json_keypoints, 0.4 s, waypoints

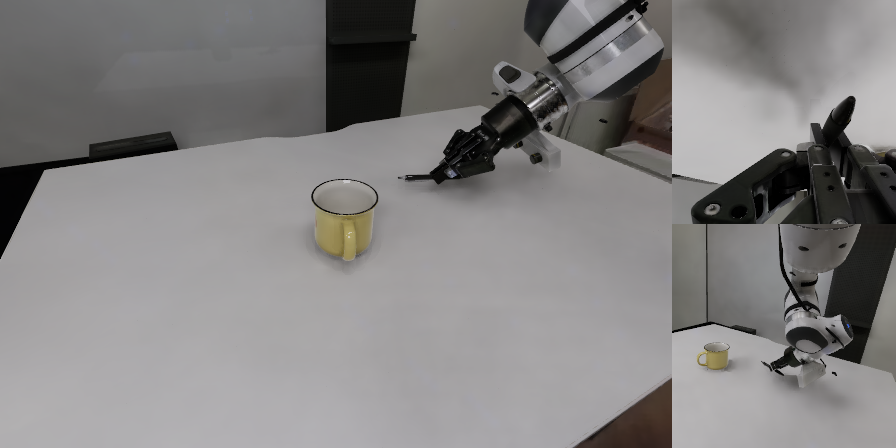R 664 -84 40, 27 66 -70, -93 37 -1, 11. Camera 260 346 341, 70 -37 -61, -45 -89 2
{"arm": {"points": [631.3, -163.4, 123.7, 677.8, -89.8, 39.6, 649.3, -78.4, 39.5]}}

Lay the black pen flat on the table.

{"arm": {"points": [640.8, -156.8, 102.0, 679.4, -79.2, 18.3, 660.3, -72.4, 18.3]}}
